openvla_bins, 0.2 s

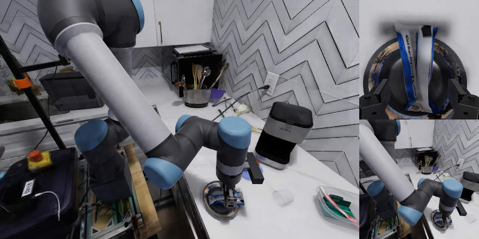R 160 256 510, 10 81 57, -7 58 -81, 60. Camera 574, -2 -82 -58

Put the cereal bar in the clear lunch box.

129 136 133 128 128 128 180
